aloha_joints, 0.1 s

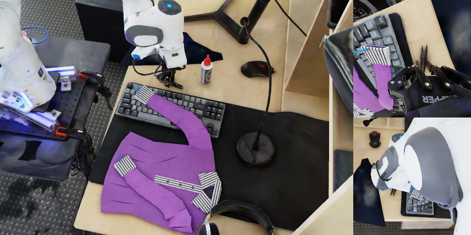R joints 19 21 -3 -141 1 162 34, 454 127 21, -1 -1 -100, 33 94 -2, 31. Camera 608 -701 1120, -8 52 -85, 99 16 1
[0.331, 0.372, -0.049, -2.462, 0.013, 2.823, 0.591, 0.35]

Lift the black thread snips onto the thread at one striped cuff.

[0.328, 0.385, -0.041, -2.455, 0.018, 2.839, 0.586, 0.35]
